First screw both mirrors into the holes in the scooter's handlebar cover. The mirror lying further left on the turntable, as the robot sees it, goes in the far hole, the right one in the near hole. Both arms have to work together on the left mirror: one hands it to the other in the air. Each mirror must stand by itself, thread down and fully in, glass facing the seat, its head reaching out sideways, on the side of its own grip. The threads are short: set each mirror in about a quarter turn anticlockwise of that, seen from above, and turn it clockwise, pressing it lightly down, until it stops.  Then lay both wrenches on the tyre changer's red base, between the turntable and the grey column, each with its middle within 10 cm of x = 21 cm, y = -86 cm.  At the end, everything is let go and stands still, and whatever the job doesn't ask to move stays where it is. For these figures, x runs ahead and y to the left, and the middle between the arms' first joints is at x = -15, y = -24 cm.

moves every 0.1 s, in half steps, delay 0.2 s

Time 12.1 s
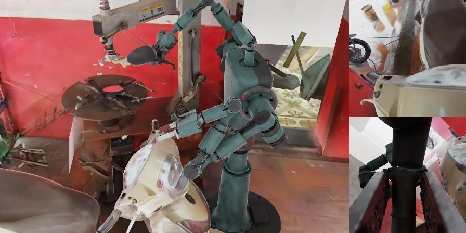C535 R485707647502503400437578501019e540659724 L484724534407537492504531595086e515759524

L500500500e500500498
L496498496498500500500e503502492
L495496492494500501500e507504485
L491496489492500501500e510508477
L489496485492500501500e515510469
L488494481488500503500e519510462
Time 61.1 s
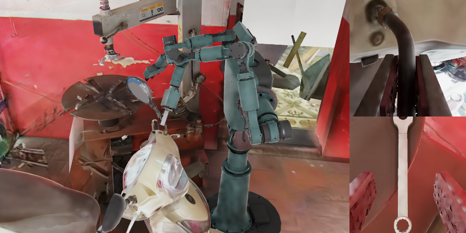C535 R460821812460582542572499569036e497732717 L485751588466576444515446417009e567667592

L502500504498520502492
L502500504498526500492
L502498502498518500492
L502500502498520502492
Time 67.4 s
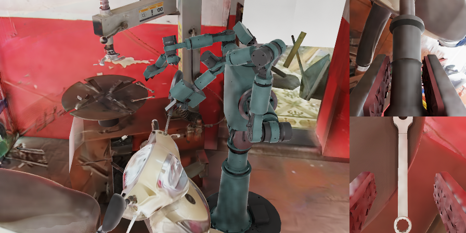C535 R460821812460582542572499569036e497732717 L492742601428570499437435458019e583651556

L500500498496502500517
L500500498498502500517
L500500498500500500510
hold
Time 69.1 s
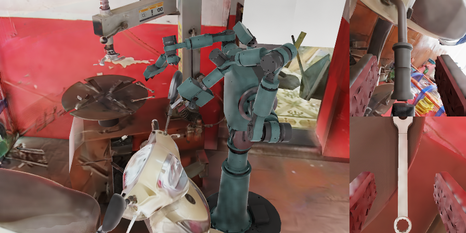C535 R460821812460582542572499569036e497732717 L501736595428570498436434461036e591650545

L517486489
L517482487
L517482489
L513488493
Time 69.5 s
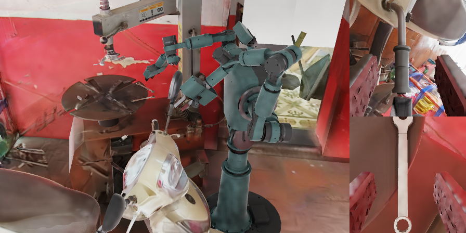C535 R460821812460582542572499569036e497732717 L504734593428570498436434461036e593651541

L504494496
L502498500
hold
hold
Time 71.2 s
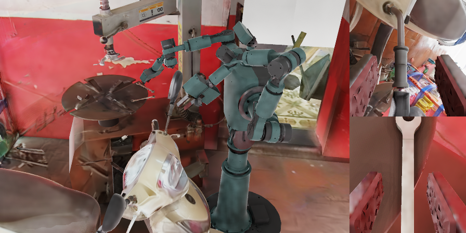C535 R453831817460582542571499570027e496739723 L506732592428570498436434461036e595651538

R493518505
R495524506
R498516504
R500512502
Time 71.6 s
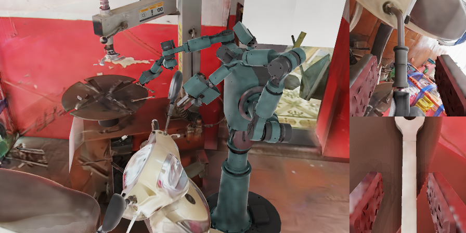C535 R452835818460582542571499570027e495743725 L506732592428570498436434461036e595651538

R500516500
R500516500
R500514500
R500512500
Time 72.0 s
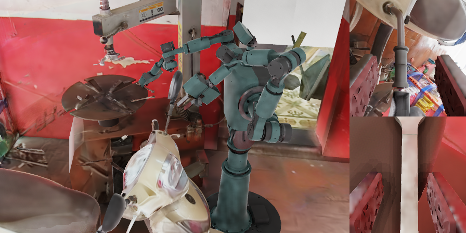C535 R452838818460582542571499570027e496745726 L506732592428570498436434461036e595651538

R500508500
R502504502500500500473
R500502502500500500473
R502502500500500500488
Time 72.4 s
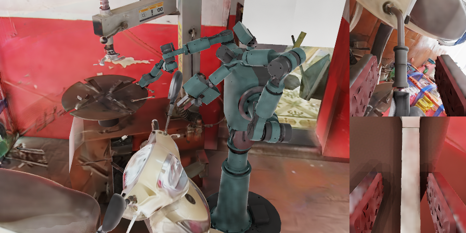C535 R451840818460582541571500570012e496747726 L506732592428570498436434461036e595651538

R502504496500500500489
R502500500500500500489
hold
R500488500
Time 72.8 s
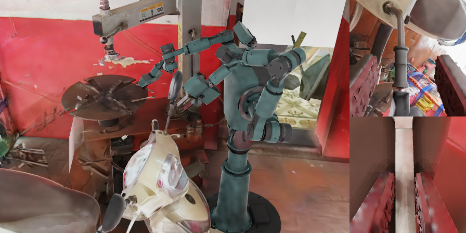C535 R451840818460581542571500570012e496747726 L506732592428570498436434461036e595651538

R500476500
R500472500
R500472500
R500478500
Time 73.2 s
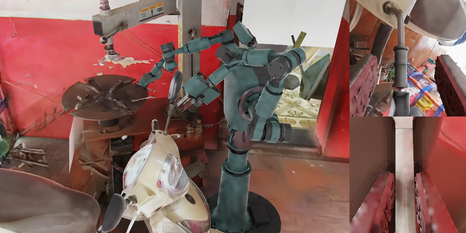C535 R453837819461582542572499570012e496744725 L506732592428570498436434461036e595651538

R500478500
R500474500
R498472500
R498472500
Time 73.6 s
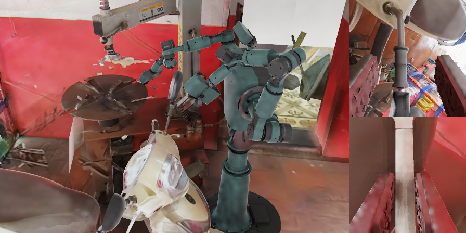C535 R453832818461582542572499570012e495740725 L506732592428570498436434461036e595651538

R500484500
R500496500
hold
hold
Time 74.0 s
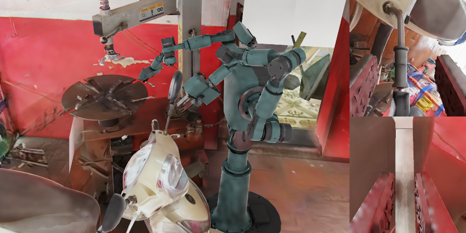C535 R453828818461582542572499570012e495737723 L506732592428570498436434461036e595651538

hold
R507504489500506500490e503496484
R532512455502518500490e510480451
R567520418504532498490e524462414
R600520394507538495490e537454395
R622508396511534489490e547452394
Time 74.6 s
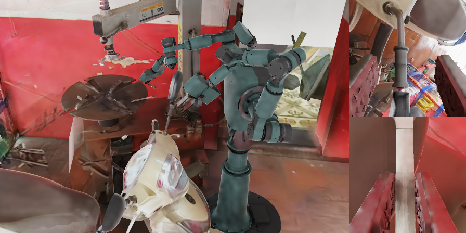C535 R461830810467581548581497559012e498733714 L506732592428570498436434461036e595651538

R616498416511526489490e548460412
R577494449509514491490e533476447
R528496482504504496490e514490479
R504498498
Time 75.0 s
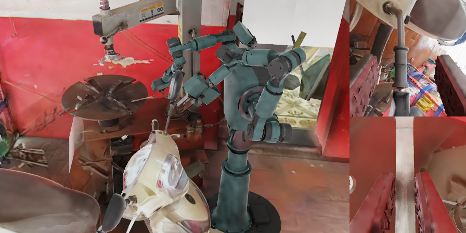C535 R484831792484579559590487541012e506726697 L506732592428570498436434461036e595651538

hold
hold
hold
R494512501500502502490e496510504
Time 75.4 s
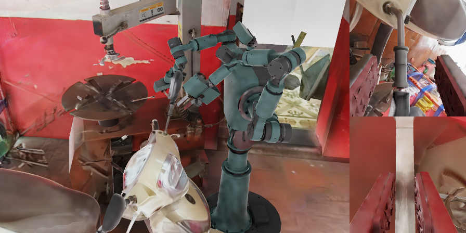C535 R484831792484579560590487541012e507727696 L506732592428570498436434461036e595651538

R478546502500504504490e491542509
R465588505499504506490e488582517
R466624503497504506490e492612523
R478650498493508507490e502628526
R493658489493506505490e515630529
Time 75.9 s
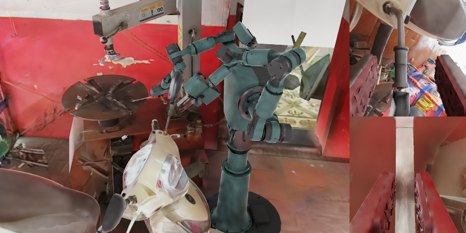C535 R477848792482579559592493537012e506740699 L506732592428570498436434461036e595651538

R512652483492504503490e526620526
R524624482492502501490e528594523
R519576490e519556514
R510528499e507522507
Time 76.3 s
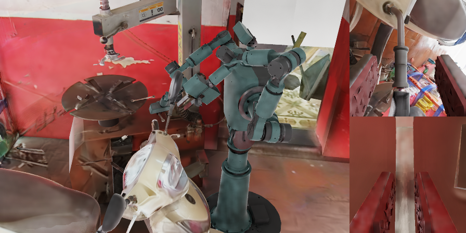C535 R478879788481581555594498534012e509763704 L506732592428570498436434461036e595651538

hold
hold
hold
hold
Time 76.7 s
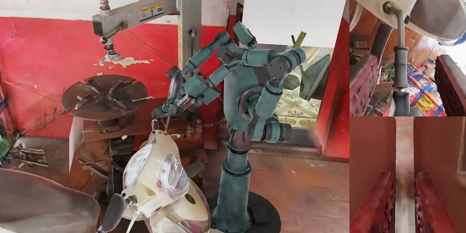C535 R479883788482582555594498534012e511768706 L506732592428570498436434461036e595651538

R495508506
R491514513
R488516517
R491516515
R495510510
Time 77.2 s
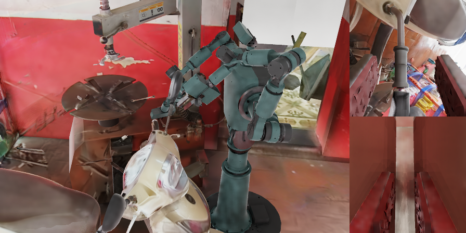C535 R476885791481581555594499534012e509769708 L506732592428570498436434461036e595651538

R500508504
R500512500
R500512500
R500508500
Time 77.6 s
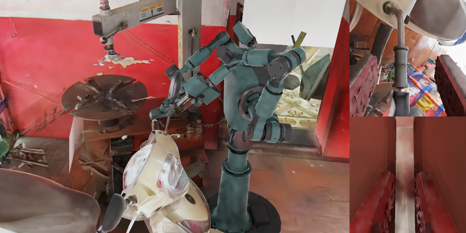C535 R475887792481581555594499534012e509770711 L506732592428570498436434461036e595651538

R500504500498500500514
R500500500498500500511
hold
hold
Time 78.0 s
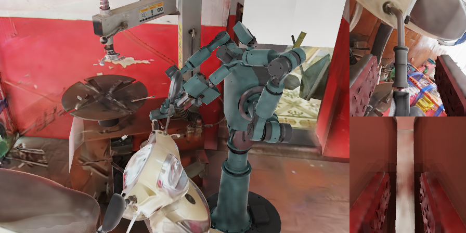C535 R476888792481582555594499534024e509771712 L506732592428570498436434461036e595651538

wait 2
R502490496
R505478492
R505486494
R503486494
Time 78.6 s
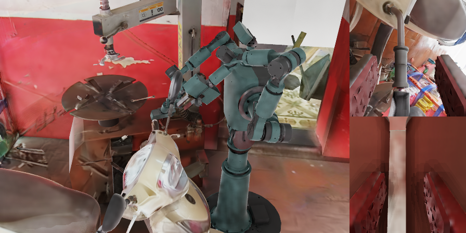C535 R477887792482582555594498534023e509770711 L506732592428570498436434461036e595651538

R505478492
R503484494
R503484494
R505478492
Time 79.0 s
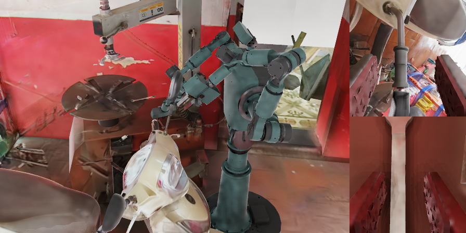C535 R478883790482582555594498534023e510768707 L506732592428570498436434461036e595651538

R501486494
R498496498
hold
hold
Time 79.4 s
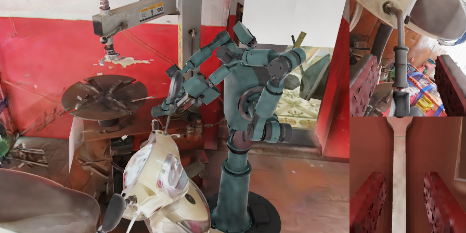C535 R478880789482582555594498534023e510766705 L506732592428570498436434461036e595651538

hold
R500498498500498500500e502502496
R496492496498490496500e505498492
R493484493497478490500e503494490
R491474491495468484500e503490486
R485464485494462481500e506488482
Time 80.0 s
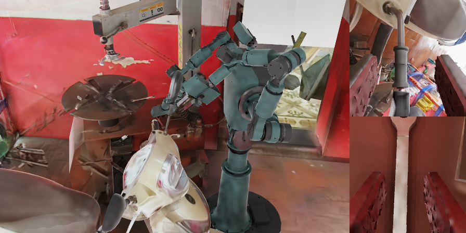C535 R478879789481583552591495542023e510766704 L506732592428570498436434461036e595651538

R484454480494454481500e506486480
R484446477491452483500e506484478
R486438473491452483500e508484479
R485432469493450485500e508482479
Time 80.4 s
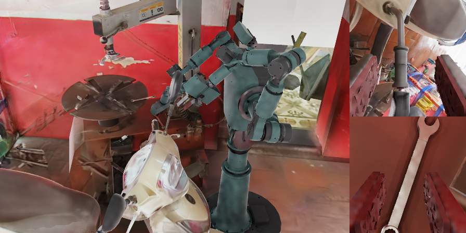C535 R475869784478589540570486570023e511763700 L506732592428570498436434461036e595651538

R487430465493452489500e508482479
R489430465493456491500e508484483
R489436465493460493500e505486484
R491446469494466497500e505490486
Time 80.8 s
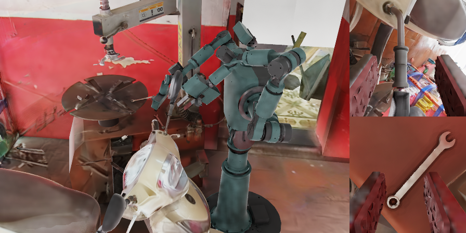C535 R473855777476593526539485591023e513759696 L506732592428570498436434461036e595651538

R494458477496476500500e505492488
R495474484498486500500e503494492
R497488494e502498496
R498496498
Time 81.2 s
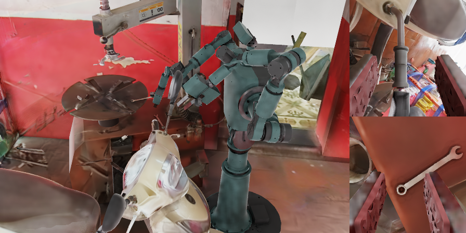C535 R471846772473595518521487597023e513758694 L506732592428570498436434461036e595651538

hold
hold
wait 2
R496498502498498502500e498502504
R489494507494492503500e488508517
